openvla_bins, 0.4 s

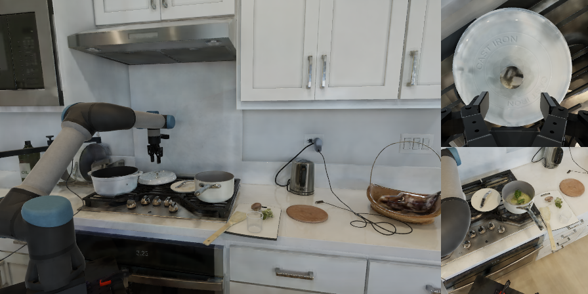R -400 84 1506, 1 98 18, 74 11 -67, 60. Camera 512, -1 -99 -17

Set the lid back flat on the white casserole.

127 128 127 128 128 128 179
